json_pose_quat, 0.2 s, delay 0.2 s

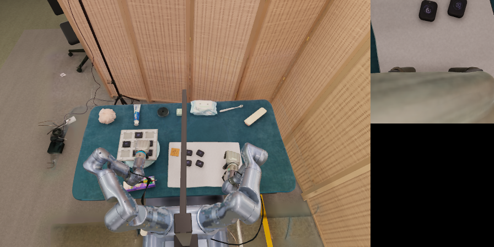R 337 -251 83, 12 46 -88, 97 -25 0, 54, tips -21 89 125, -35 131 145, -32 80 87, -47 77 77, -62 78 66. L 410 218 110, 1 -17 -99, 100 -4 2, 47, tips 1 87 125, 17 129 143, 24 77 98, 36 78 78, 52 78 69. Camera -129 -8 1287, 53 -1 -85, -3 -100 -1
{"right": {"position": [0.337, -0.251, 0.083], "rotation": [0.151, -0.767, -0.593, -0.192], "gripper": 0.054, "thumb": [-0.021, 0.089, 0.125], "index": [-0.035, 0.131, 0.145], "middle": [-0.032, 0.080, 0.087], "ring": [-0.047, 0.077, 0.077], "little": [-0.062, 0.078, 0.066]}, "left": {"position": [0.410, 0.218, 0.110], "rotation": [0.064, 0.720, 0.689, -0.056], "gripper": 0.047, "thumb": [0.001, 0.087, 0.125], "index": [0.017, 0.129, 0.143], "middle": [0.024, 0.077, 0.098], "ring": [0.036, 0.078, 0.078], "little": [0.052, 0.078, 0.069]}}

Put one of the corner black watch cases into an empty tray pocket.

{"right": {"rotation": [0.150, -0.768, -0.593, -0.192], "gripper": 0.061, "thumb": [-0.021, 0.090, 0.125]}, "left": {"position": [0.408, 0.194, 0.134], "rotation": [0.063, 0.724, 0.685, -0.056], "gripper": 0.053, "thumb": [0.001, 0.087, 0.124]}}
